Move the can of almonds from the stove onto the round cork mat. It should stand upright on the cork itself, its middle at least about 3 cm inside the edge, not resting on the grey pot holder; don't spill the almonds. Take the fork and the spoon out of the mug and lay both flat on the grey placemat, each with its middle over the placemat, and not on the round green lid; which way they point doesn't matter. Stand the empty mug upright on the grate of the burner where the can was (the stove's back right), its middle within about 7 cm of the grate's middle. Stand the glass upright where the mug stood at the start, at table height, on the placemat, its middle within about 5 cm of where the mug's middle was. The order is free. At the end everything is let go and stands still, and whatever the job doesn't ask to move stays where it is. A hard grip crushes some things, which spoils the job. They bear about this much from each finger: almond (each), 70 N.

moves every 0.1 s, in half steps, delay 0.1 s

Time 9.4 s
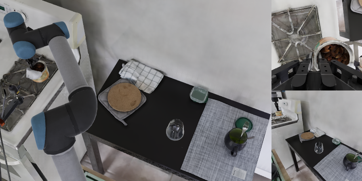C557 R378822497500600500580500441011

R565384404
R547414429
R534444451
R518470473
R510488487
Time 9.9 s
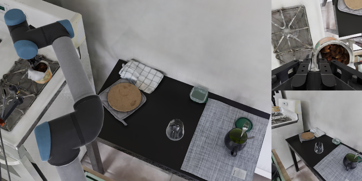C557 R386806484500600500580500441011

R505496493
R503500497
hold
hold
hold
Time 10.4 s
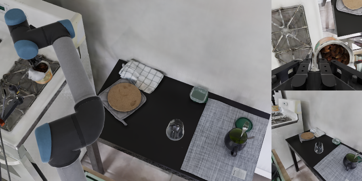C557 R387805483500600500580500440011

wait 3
R502504505500502500490
R512512514500510500490
R525526528500520500490
R546544545500536500490
R567564563500550500490
R589584577500566500490
R612602589500580500490
